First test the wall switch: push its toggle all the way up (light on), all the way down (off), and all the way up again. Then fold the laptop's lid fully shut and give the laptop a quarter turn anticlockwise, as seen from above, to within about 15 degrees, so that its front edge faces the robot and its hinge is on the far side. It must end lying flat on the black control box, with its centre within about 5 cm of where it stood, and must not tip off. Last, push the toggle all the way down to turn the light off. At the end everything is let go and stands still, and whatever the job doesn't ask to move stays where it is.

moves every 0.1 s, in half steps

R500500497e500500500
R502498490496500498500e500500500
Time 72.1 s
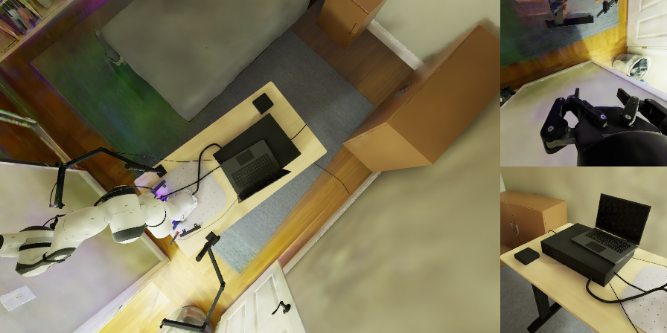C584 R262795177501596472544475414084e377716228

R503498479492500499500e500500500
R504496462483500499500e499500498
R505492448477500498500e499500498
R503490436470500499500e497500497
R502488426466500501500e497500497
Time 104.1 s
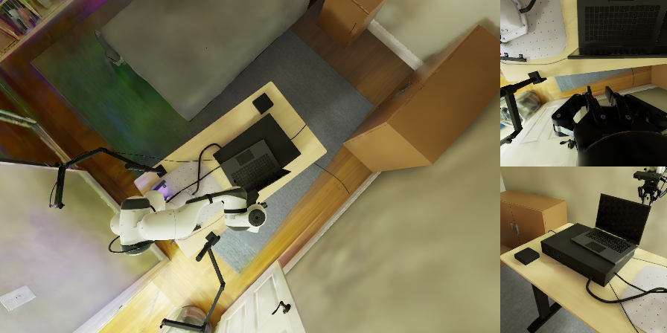C584 R504811222500600500587500549035e387717217

R497494508
R495496504
R497498500
R496498498
R496498498
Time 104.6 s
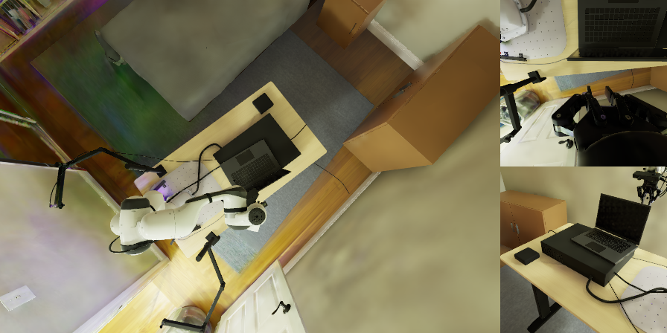C584 R504811223500600500586500550035e387716217

R497498500
hold
hold
hold
hold
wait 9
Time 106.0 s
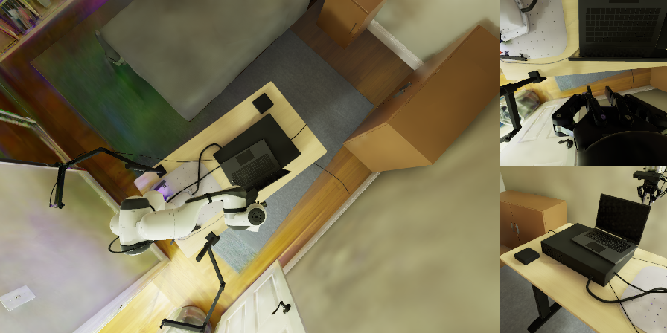C584 R503811223500600500586500551035e387716217

R487500527500502500465
R472500553500502500465
R463502570500502500469
R455498582500504500478
R452496585499504498487
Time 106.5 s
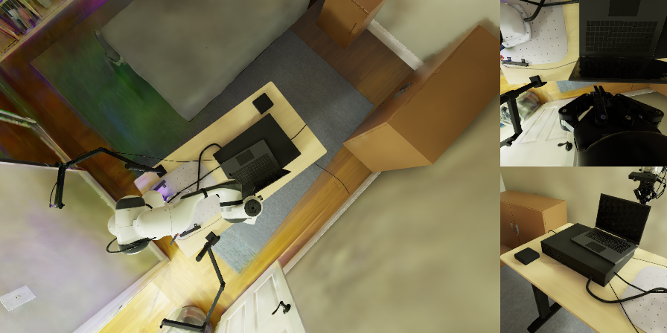C584 R498811233499600500586501552002e383716218

R454494578
R454494578500506497500
R452498579502506499500e462496520
R452500579e464498523
R452510585503506500500
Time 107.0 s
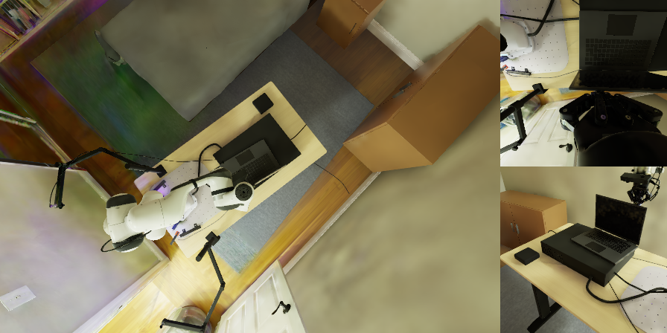C584 R490810247500600498585501552000e377715220

R450516586503506500500
R455520582506506500500
R455530582506506500500
R457536585507508499500
R459540584507508499500
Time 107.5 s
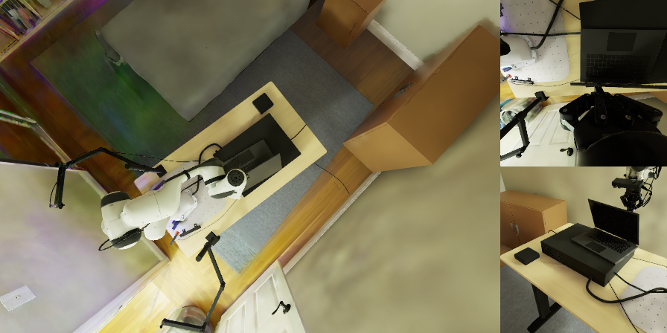C584 R482814260499600497585502552000e373715222

R460548585507506499500
R462554584507506499500
R465556578507506499500e500502521
R468564573507506499500e510502523
R471572570507506499500
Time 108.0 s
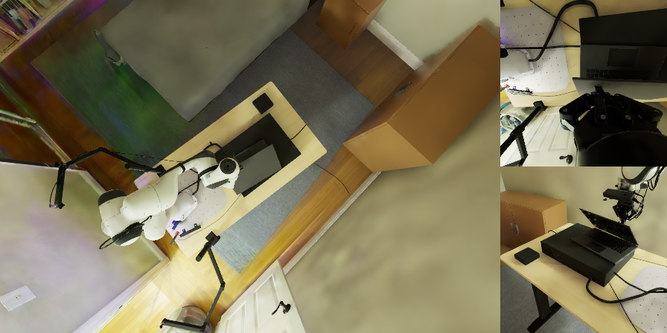C584 R473823273500600497585502552000e373715225

R479572564507508499500
R483578560508508501500
R486584557507508502500
R491584553507508502500
R492590549507506502500
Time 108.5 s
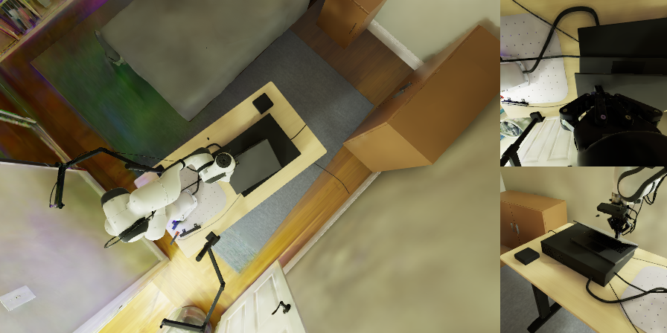C584 R468836281500600498586501551000e377716227

R498592544506504500500
R503570534
R507564529
R508558527504506499500
R510542523503506497500
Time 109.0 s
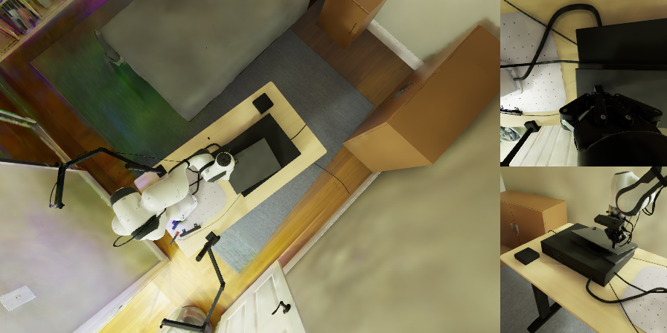C584 R466848284499600498586502551000e386717228

R510540523
R510538523
R510530521
R510530521
R510528521
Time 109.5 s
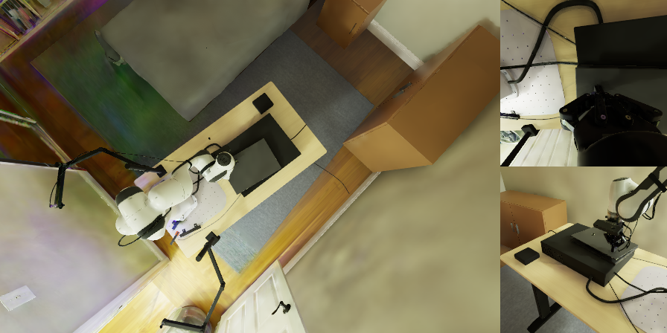C584 R466854285499600498586502551000e390718228

R509522519
R510520518
R510520518
R510520518
R512520516
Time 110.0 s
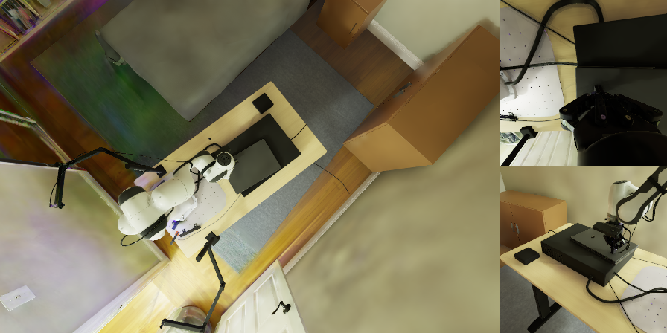C584 R466856285499600498586502551000e393719229

R512520516
R512520516
R510518515
R510520515504504499500
R510520515504504499500
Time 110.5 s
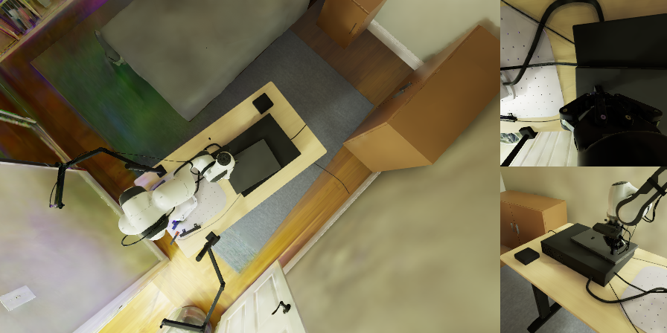C584 R466857285500600498586502551000e393719229

R510520515504504499500
R510520515506504500500
R510520515506504500500
R510520515506504500500
R510520515506504500500
R510520515506504500500
R510520515506504500500
R502494511506504500500
R497468508506504500500
R475466527
R454466545504500499500
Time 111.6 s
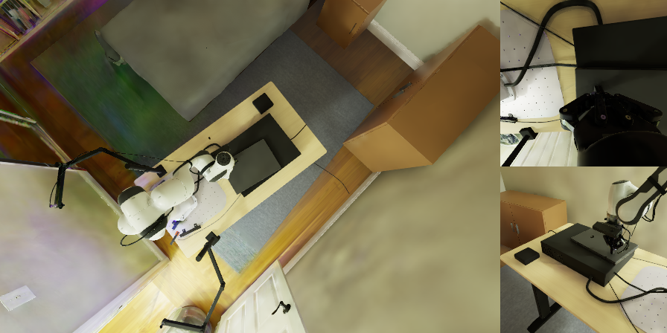C584 R465855287500600499586501551000e392718229

R435474559
R425482566
R425488566
R430490563501504502500
R453490546503506503500
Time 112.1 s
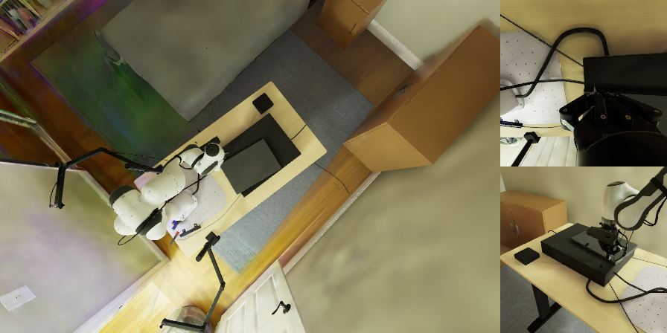C584 R452854298501600498584500554000e386717231

R474506528503506503500
R491522514503508503500
R503530503504508502500
R511534501504506502500
R517528504506506500500
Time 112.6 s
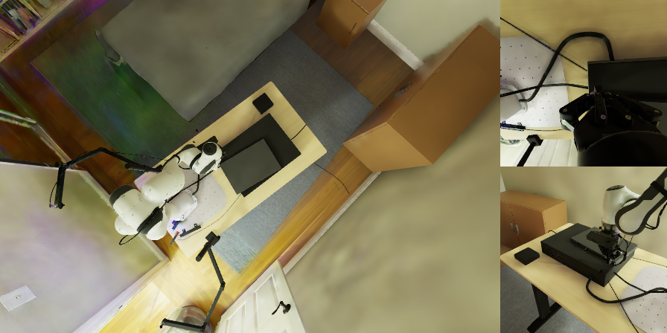C584 R448857298499600498584502554000e387718231

R523524502504506499500
R524520500504506499500
R526516499504504499500
R524514497506504498500e532506491
R524510500506504498500
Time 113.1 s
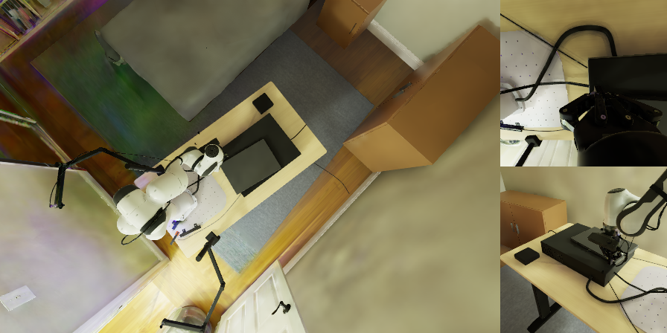C584 R450860295499600497584502554000e390718231

R523508499506504498500
R521504500506504500500
R523502496504504499500
R523502496504504499500
R523502496504504499500
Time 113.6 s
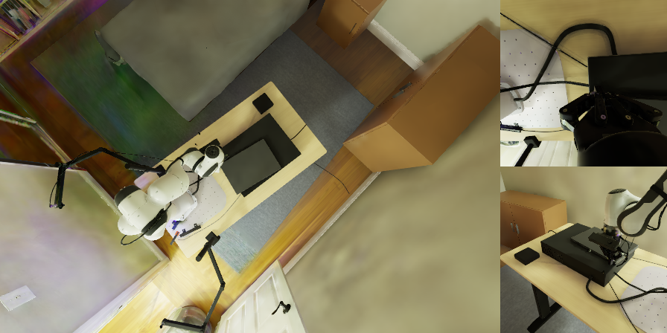C584 R451860295499600498584502553000e391718231

R523502496504504499500
R523502496504504499500
R523502496504504499500
R523502496504504499500
R523502496504504499500
R523502496504504499500
R527502492504506499500
R529502488504506499500
R534502481504506499500
R537500473504506499500
R539498466504502499500
R541496459504500499500
R542494450504498499500
R544494443503498497500
R545490436502496496500
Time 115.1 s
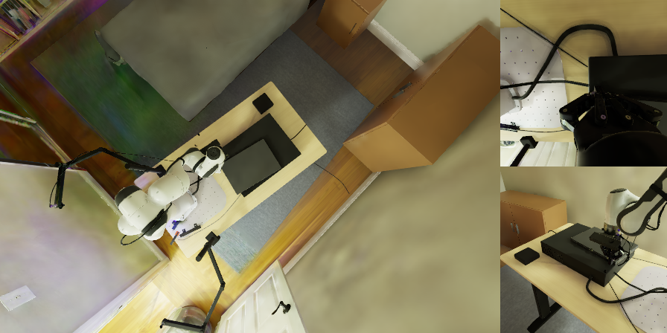C584 R451860295498600500582502557000e391718230

R547488430
R551488424500498494500
R549488423500498494500
R548490424499496496500
R546490425499496496500
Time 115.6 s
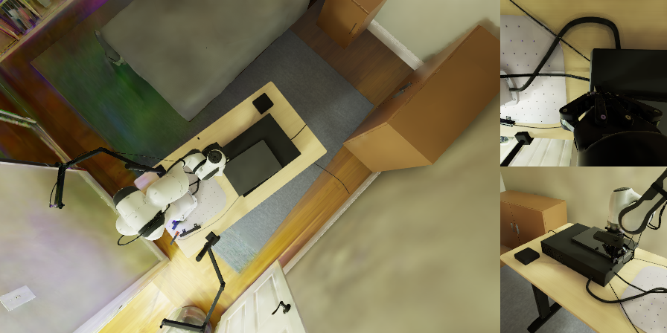C584 R452860291498600500579502561000e389718230

R548490424499496496500e478494490
R551486418499496496500
R552488417499498496500
R549492420499498496500
R550488417499496496500e480494489
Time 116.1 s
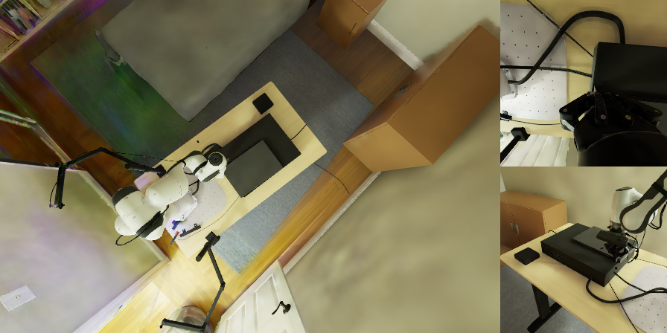C584 R454860287497600500576502565000e388718229

R554486413500496494500
R554482419500496494500
R560478413500494494500e475494490
R563476411500494494500
R500500500500500500500
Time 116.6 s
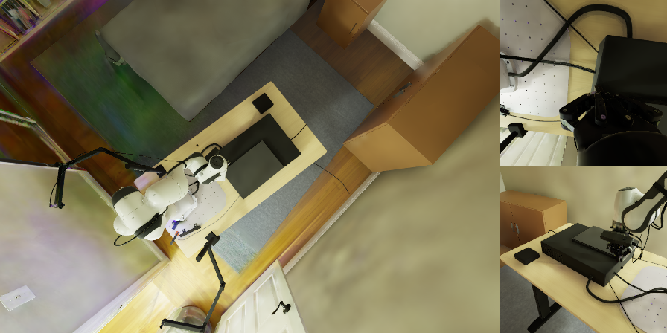C584 R453861284496600500572503569000e387717229

R500500500
R506496500
R508496503
R511494504
R512492505
R512492505
R526488496502514493500
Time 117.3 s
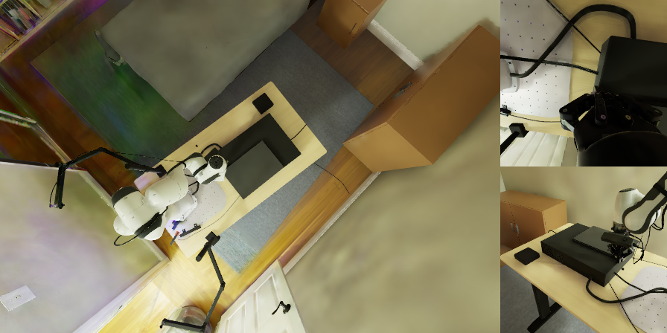C584 R452861283496600499573504569000e387717229

R538484486504528489500
R538486483504526489500
R535490480503518492500
R537490476502510493500
R542490472502508493500
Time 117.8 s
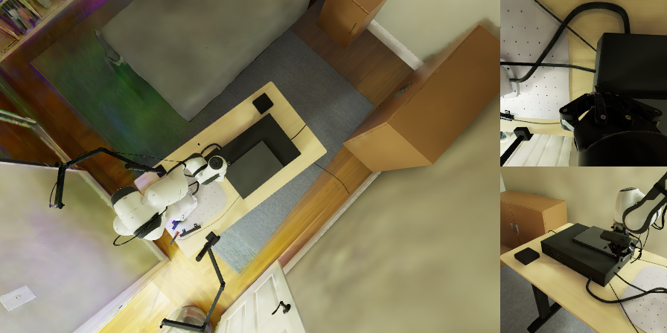C584 R454861283498600500578502563000e387717229

R542488466502506493500
R545488461502504493500
R547486456502502493500
R551486452502502493500
R553482448502500493500
R553480446502500493500
R555480441502498493500
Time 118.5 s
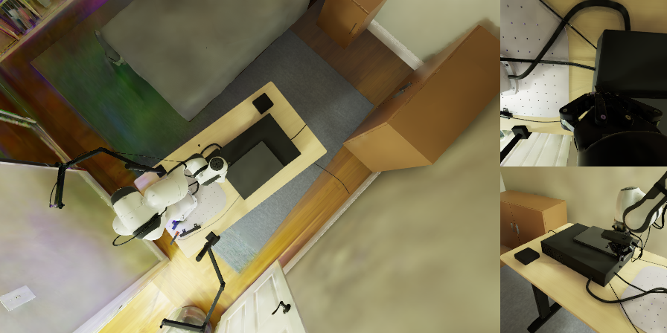C584 R455860281498600500577501564000e386717229

R552480441502498493500
R548482442500498494500e488496492
R552480438500498494500
R550482438500498494500
R545484442
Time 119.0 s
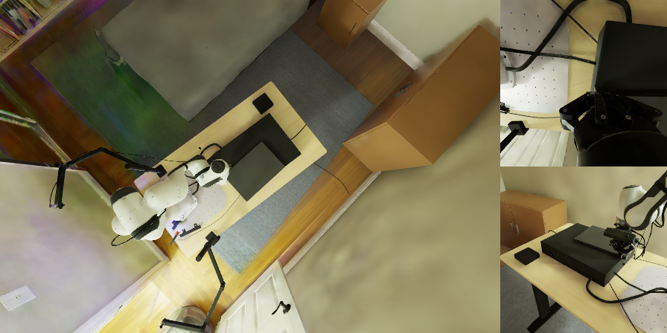C584 R457859279499600500575501567000e385717228

R545484442500498497500e491498492
R547484438500496497500
R548484437e492498491
R551482434500496497500
R548484437
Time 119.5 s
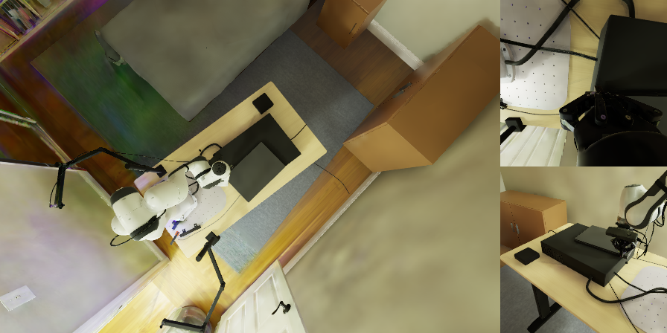C584 R459859276499600501572500569000e385717228

R548484437499496496500e494498490
R551482434
R548482437499496496500
R547484441
R545486442500498497500
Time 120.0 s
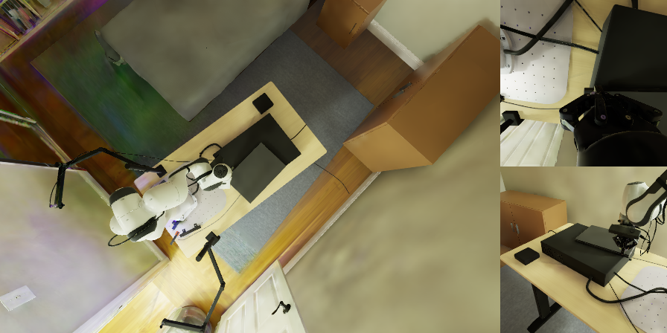C584 R463857271501600501570499572000e384716227

R539496445500496500500
R527504464
R517508480500492500500
R514508488500492500500
R515508490501492502500
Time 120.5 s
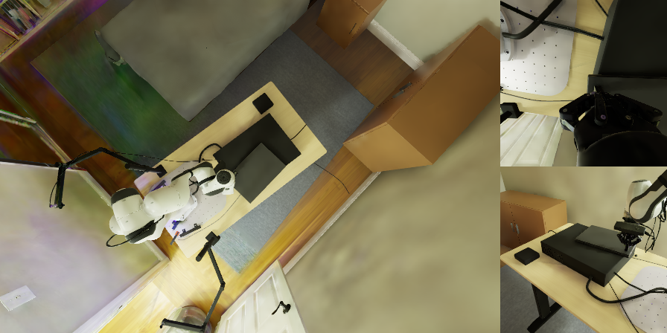C584 R467856265501600500568499573000e384716226

R516508488501492502500
R519508486501494502500
R519510486501494502500
R521510487501492502500
R522510489501492502500
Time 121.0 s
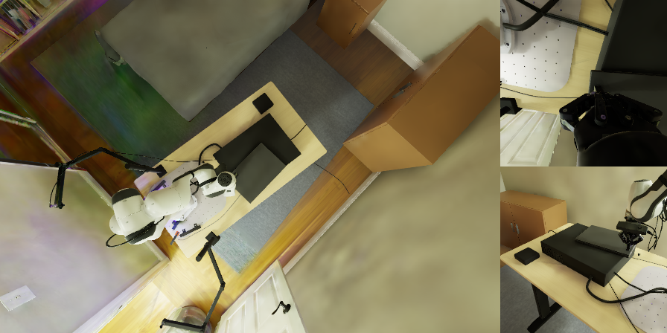C584 R468856261501600500565499576000e384716226

R522508492501494502500
R523508496
R521506500
R518506503
R517510504
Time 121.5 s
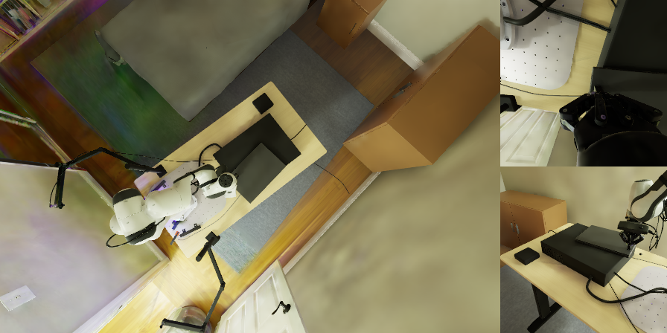C584 R469856260501600499564500577000e385716225

R515514505
R500500500500500500500
R500500500
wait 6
R495482510
R487464519500504500500
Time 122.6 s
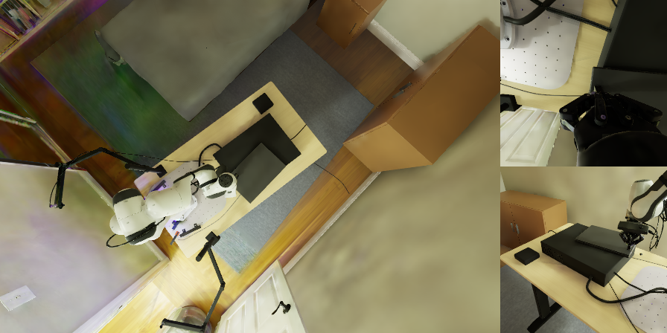C584 R469856260502600499564500577000e384716226

R472466541501508502500
R456474559500510503500
R447486573501512504500
R439494577501512504500
R438500575501514504500
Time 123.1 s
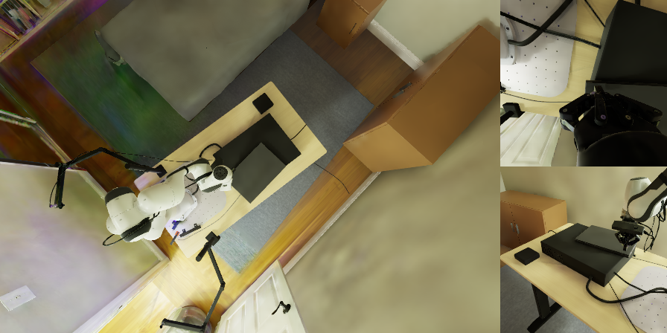C584 R463853271502600500567499574000e379716228

R441500573501514504500
R458500552501510504500
R472514532501508504500
R485530516501506504500
R497538503501506504500
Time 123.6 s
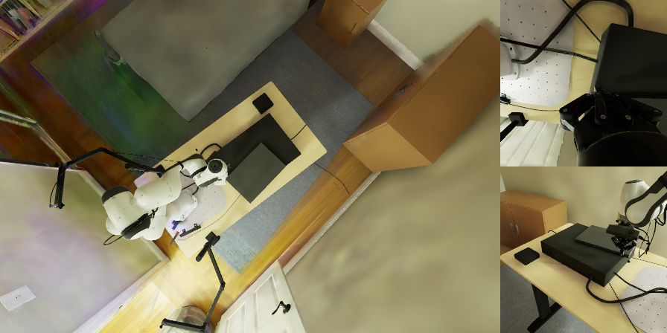C584 R457854277501600499570500571000e378716229

R507542499
R511534501
R517530501
R518526500
R521520500
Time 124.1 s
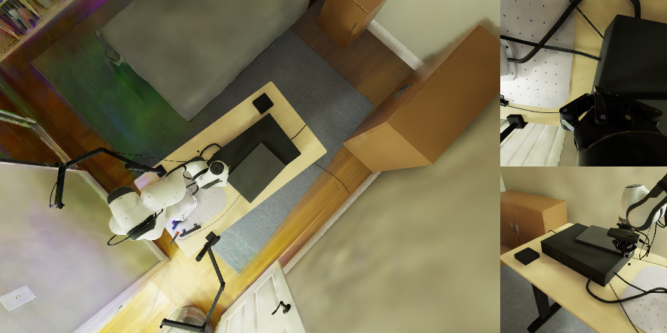C584 R458859275500600499571501571000e383716228

R523518499
R521516500
R521512500
R524510500
R524508500
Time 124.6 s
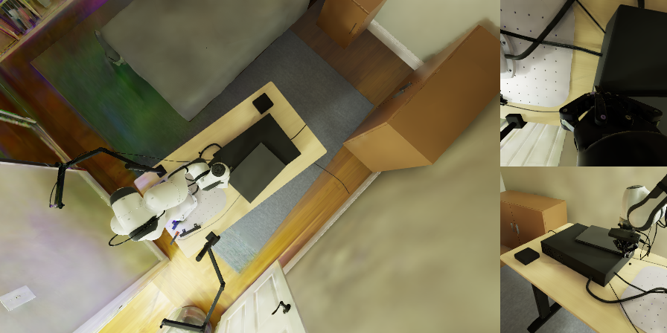C584 R459860273500600499571501570000e385717228

R522508504
R519508507
R519508507
R519506507
R519506507
R518506505
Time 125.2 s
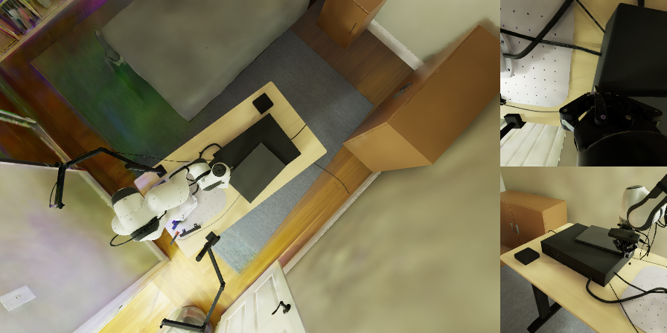C584 R460860273500600499571501571000e386717227

R517504504
R513502499
R510500496
R507500496
R506498495
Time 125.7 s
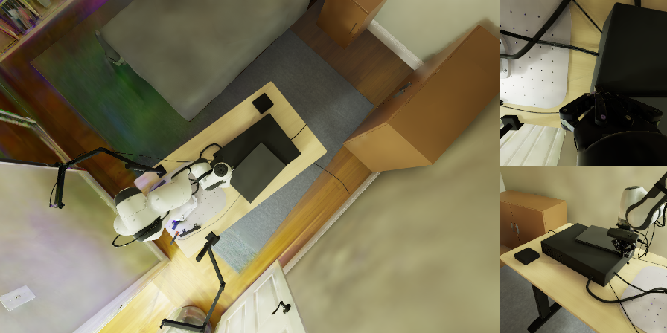C584 R461861274499600500571501570000e388717227

R505498493
R505498493
R514498488
R520496483502504499500
R524492479
R527490476
R532486472
R535484467
R537480463502502499500
R538484459500500497500
R537484457500496497500
R536486456
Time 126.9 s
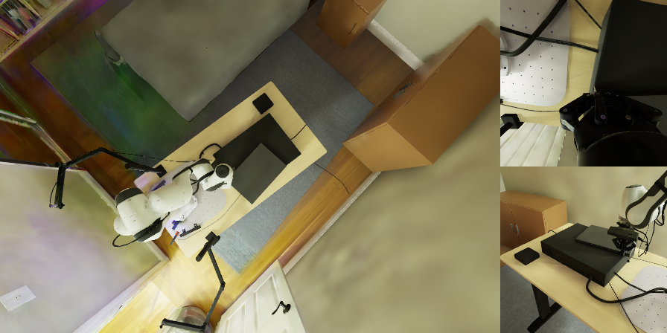C584 R463860273499600500572500570000e389717227

R533486455500494497500
R533484453499492498500
R530488452499492498500
R527484455499490498500e489496494
R529482451499490498500
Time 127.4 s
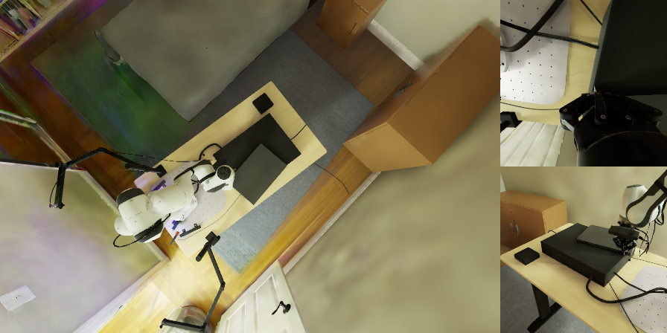C584 R465861271499600501570500571000e390718226

R531480444499488498500e485496495
R534480441499488498500
R529478445499490498500
R525480452499492498500
R521480458497492497500
